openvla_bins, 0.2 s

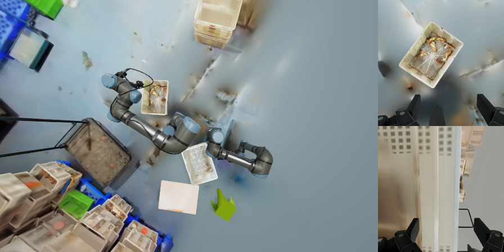R 363 426 1409, -95 31 4, -4 1 -100, 88. L -407 -294 862, 3 -21 98, 84 -52 -14, 88. Camera 1641, -4 1 -100

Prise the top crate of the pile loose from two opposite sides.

128 128 128 128 128 128 255 76 161 149 104 143 80 255
